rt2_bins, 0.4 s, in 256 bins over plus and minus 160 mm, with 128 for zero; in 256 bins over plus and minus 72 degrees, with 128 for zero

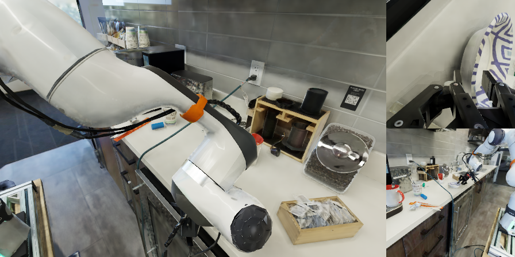R 560 -292 27, 41 65 -64, 36 53 77, 32. Camera 248 -580 519, 54 66 -53, 78 -63 2

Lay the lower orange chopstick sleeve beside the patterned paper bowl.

0 128 129 129 128 128 128 162
